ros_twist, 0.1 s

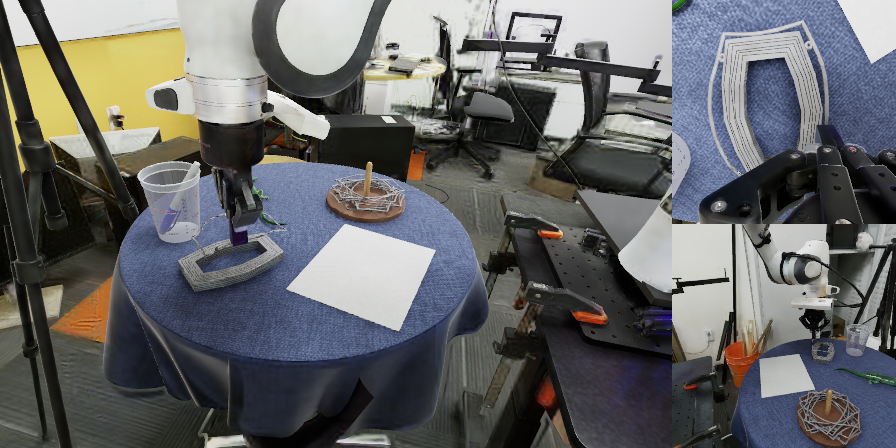R 621 133 76, 1 -1 -100, -67 74 -2, 2. Camera 413 556 378, 15 -84 -52, -98 -21 6

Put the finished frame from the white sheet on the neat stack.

twist: {linear: {x: 0.000, y: 0.000, z: 0.000}, angular: {x: 0.01, y: -0.02, z: -0.01}}
gripper: {position: 0.000}
